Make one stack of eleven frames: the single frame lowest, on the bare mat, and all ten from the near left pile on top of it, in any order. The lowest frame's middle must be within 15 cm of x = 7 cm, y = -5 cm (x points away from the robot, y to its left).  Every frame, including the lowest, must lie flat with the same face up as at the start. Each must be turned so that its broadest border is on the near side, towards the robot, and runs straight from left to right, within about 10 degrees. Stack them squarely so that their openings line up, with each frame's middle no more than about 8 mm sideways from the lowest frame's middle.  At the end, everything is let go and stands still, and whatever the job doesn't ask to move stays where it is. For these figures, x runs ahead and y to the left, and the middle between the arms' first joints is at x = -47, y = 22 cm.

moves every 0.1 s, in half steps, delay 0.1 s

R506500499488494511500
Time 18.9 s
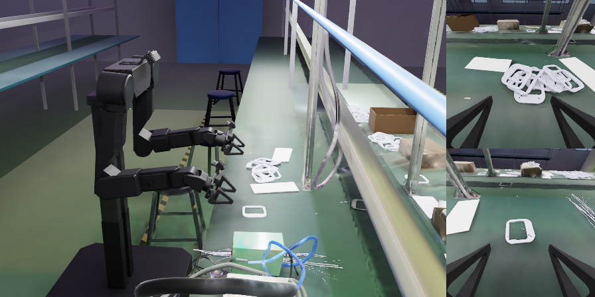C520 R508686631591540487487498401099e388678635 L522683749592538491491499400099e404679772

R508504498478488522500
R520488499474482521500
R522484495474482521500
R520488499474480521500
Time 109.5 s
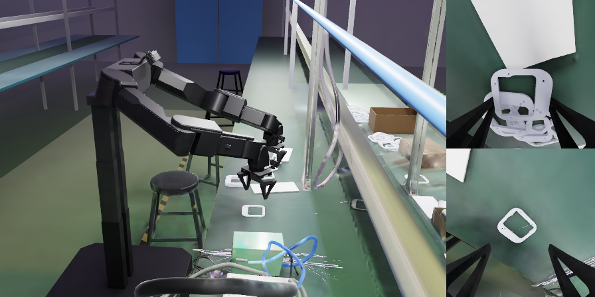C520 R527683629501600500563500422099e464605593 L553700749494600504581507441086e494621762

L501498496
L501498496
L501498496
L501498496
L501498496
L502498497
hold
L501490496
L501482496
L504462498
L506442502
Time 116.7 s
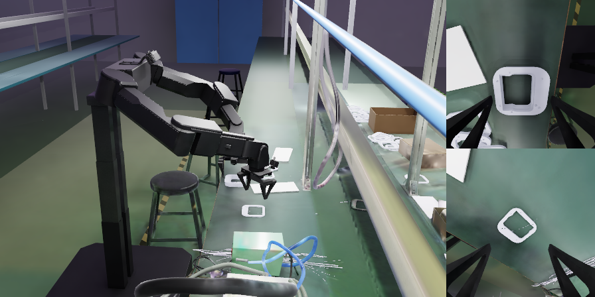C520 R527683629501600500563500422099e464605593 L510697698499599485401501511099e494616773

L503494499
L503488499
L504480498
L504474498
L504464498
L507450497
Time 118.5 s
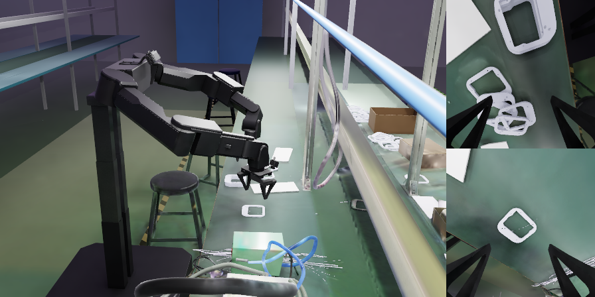C520 R527683629501600500563500422099e464605593 L527690725492598484410500544099e493605783

L559482563496506495500
L557486566498508496500
L550486562497508498500
L546492561499508497500
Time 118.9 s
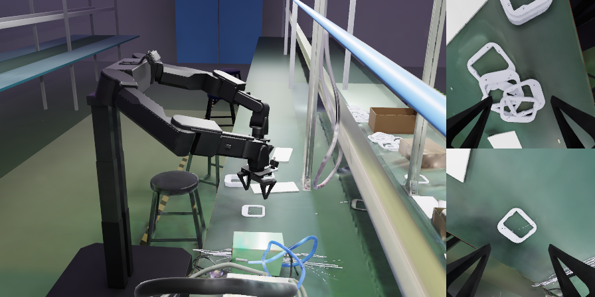C520 R527683629501600500563500422099e464605593 L536690736491598481415502552099e494603783

L537500556502510497500
L530504549504508498500
L527500535502508497500
L525496524502506497500
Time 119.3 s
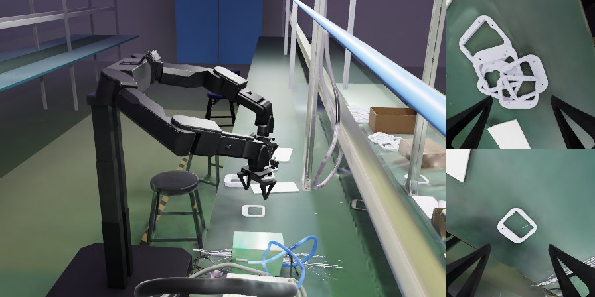C520 R527683629501600500563500422099e464605593 L542691746490597480419503558099e495599781

L516500513
L511504505
L504508498
L503512499
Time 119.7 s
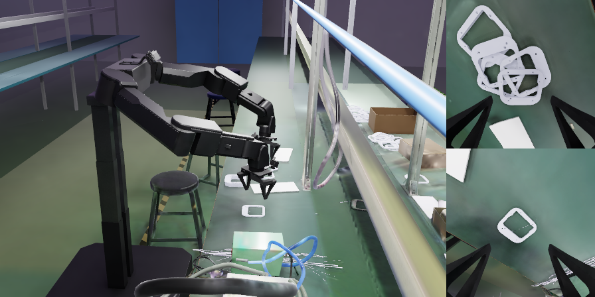C520 R527683629501600500563500422099e464605593 L544692747491598480420504559099e496599779

L501508503
L495514504
L493520503
L493522503
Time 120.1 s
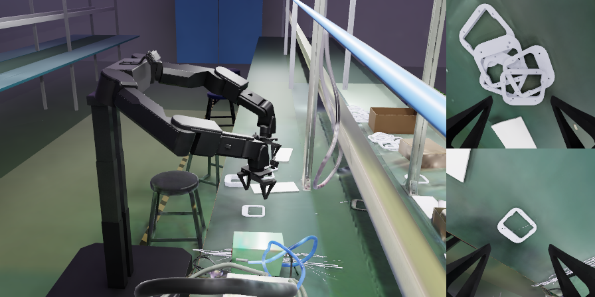C520 R527683629501600500563500422099e464605593 L545693747492598480420505559099e496600778

L493514503
L497506505
L498504503
L497504505
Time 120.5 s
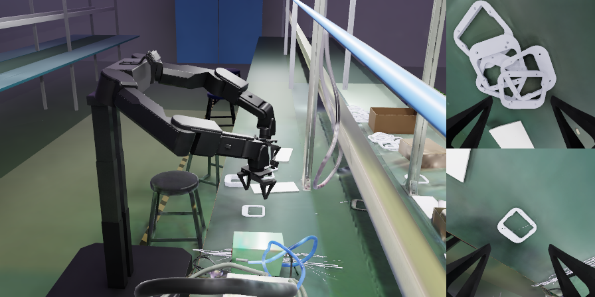C520 R527683629501600500563500422099e464605593 L544695747491598480420505559099e496601777

L497504505
L498504503
L496502502
L499502502
hold
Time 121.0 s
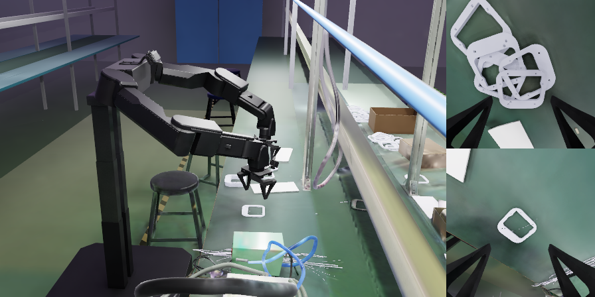C520 R527683629501600500563500422099e464605593 L544695747491598481420504559099e496601777

hold
L498508499
L497514498501500498500
L498518496504498498500
L497510493
L500506488
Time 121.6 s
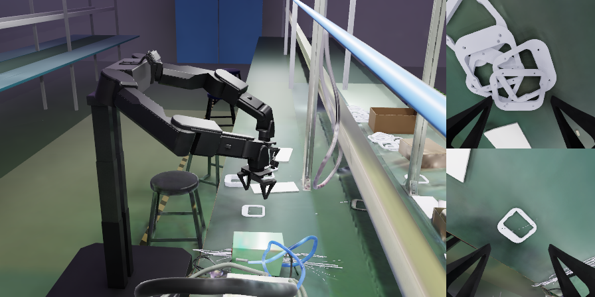C520 R527683629501600500563500422099e464605593 L544698748492598484420503560099e496602777

L504508491
L503508492
L500504493
L503498495
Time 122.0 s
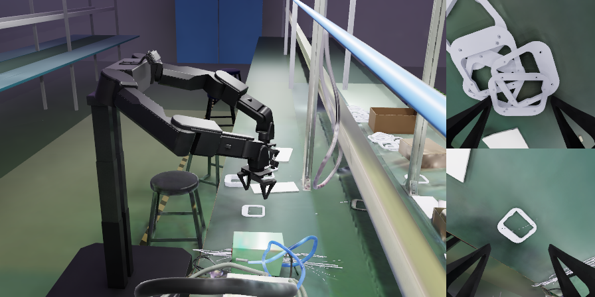C520 R527683629501600500563500422099e464605593 L543700747492598484420503559099e496604776

L505496496
L505496496
L504496493
L503498495
L503498495
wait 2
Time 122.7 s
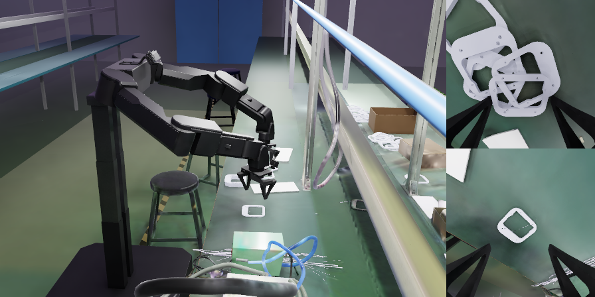C520 R527683629501600500563500422099e464605593 L544700747492598484419504559099e496604775

hold
hold
L500498500499500497481
L501498498499500497481
L497498498499500502491
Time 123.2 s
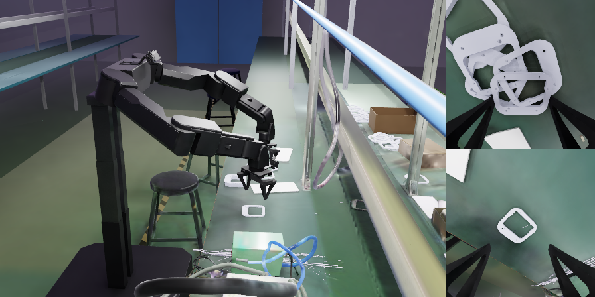C520 R527683629501600500563500422099e464605593 L544700747494599484419504559089e496604775

L496500502499502502494
L498502506500500500494
L500502507503500499494
L498500503502500501504
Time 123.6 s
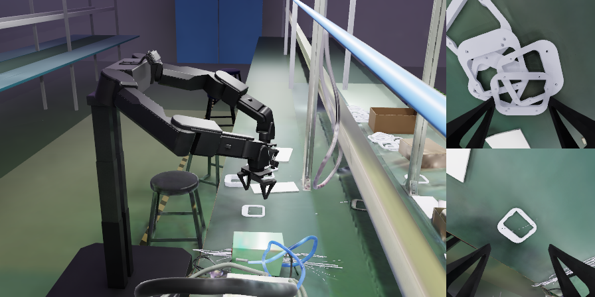C520 R527683629501600500563500422099e464605593 L544700746493598482419505559087e496604776

hold
hold
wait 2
L501490503
L501482506
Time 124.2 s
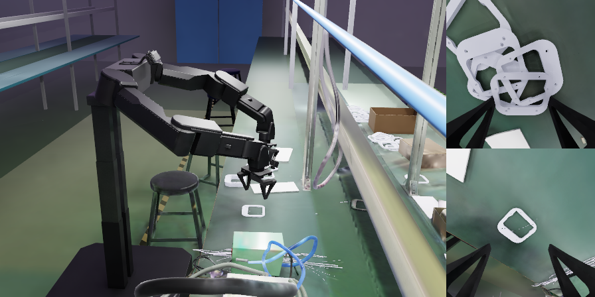C520 R527683629501600500563500422099e464605593 L544700746493598483419504559087e496603776

L501462506
L507440504
L516448498500470500500
L514470493503438507500
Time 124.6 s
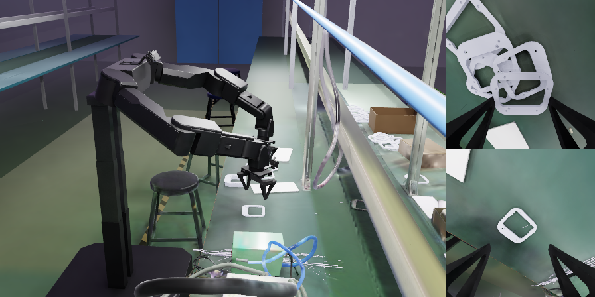C520 R527683629501600500563500422099e464605593 L542694748491598485417501556087e495602779

L515492495502414511500
L505512503503400517500
L501518513504398519500
L500514529510398518500
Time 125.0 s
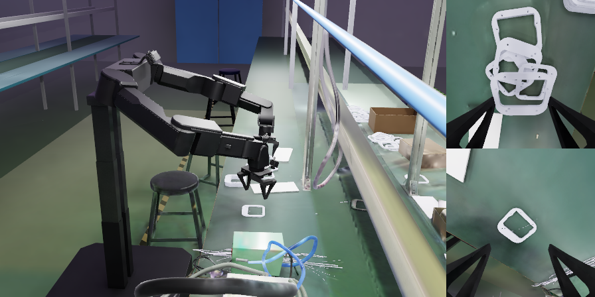C520 R527683629501600500563500422099e464605593 L544691744493598483400492495087e492610785

L481488500507430512500e462534561
L458466448502466504500e470522545
L451462408497476501500
L450466409500480500500
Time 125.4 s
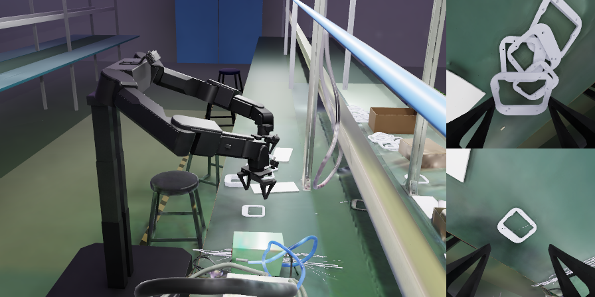C520 R527683629501600500563500422099e464605593 L541689745494599488418488444087e486616795

L463484444499490502500
L463492451499488502500e502496497
L463492447503470502500e508494488
L462492456506490502500
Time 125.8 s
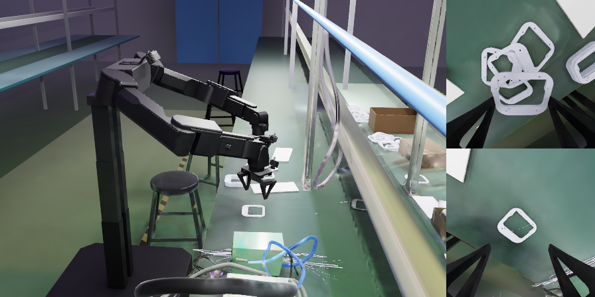C520 R527683629501600500563500422099e464605593 L535686734495599489430488429087e485618795

L468482443500490500500
L467486433504474501500
L468490436500490500500e521488468
L461494429500492500500e524486460
